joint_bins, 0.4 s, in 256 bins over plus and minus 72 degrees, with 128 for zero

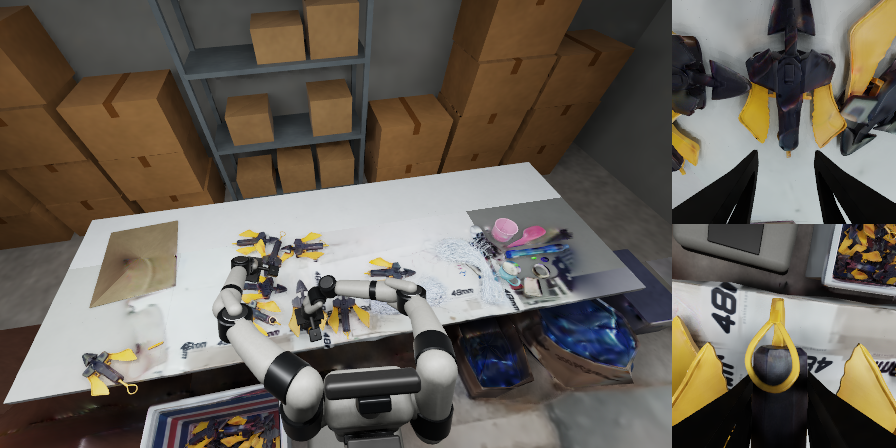R joints -59 2 -79 -80 -30 -32 -70, 311 163 104, -15 8 -98, -23 97 12, 33. L joints -71 41 -83 -48 -3 -9 -53, 529 392 139, 14 10 -98, -98 16 -12, 42. Camera -109 60 1234, 63 -2 -77, -7 -100 -2

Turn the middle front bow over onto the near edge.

140 111 131 157 141 129 111 42 140 115 136 147 110 133 138 121
